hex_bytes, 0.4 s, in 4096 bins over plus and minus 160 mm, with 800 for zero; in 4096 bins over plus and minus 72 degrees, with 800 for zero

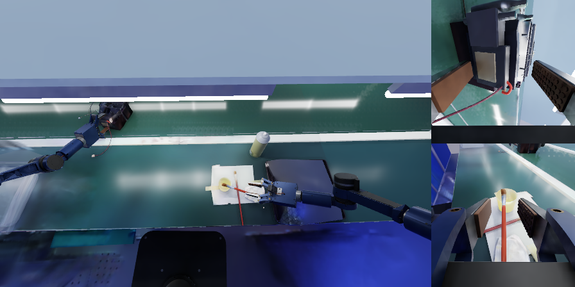R 166 760 190, -84 48 25, 29 0 96, 36. L -556 794 552, 13 43 89, 6 -90 42, 75. Base. Camera 875, 2 88 47, 100 -3 0

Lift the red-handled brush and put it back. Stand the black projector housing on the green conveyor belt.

80080080080080080080B83A8056E2800800800000800800800
